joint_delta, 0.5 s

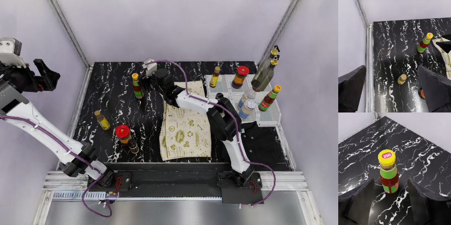R joints 45 125 98 16 0 0, 458 155 201, 70 69 -19, 70 -71 0, 57. L joints 55 82 127 -78 57 28, 249 439 475, 95 -9 -30, -9 -100 1, 86. Camera -189 13 951, 51 1 -86, 0 -100 -1

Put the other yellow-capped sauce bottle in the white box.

R506527522484501500499
